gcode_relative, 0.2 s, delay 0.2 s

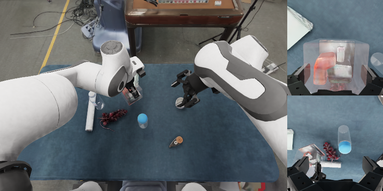R 416 -154 275, -6 55 -83, -99 -13 -1, 85. L 493 53 178, 5 -7 -100, -82 -57 0, 80. Camera 136 -37 870, 43 3 -90, 1 -100 -3

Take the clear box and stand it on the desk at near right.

T1 G91 G1 X13.0 Y17.5 Z-6.5 A5.2 B0.1 C1.5 S84.9
T2 G91 G1 X-14.8 Y-16.5 Z11.2 A-0.2 B0.1 C-5.8 S40.1
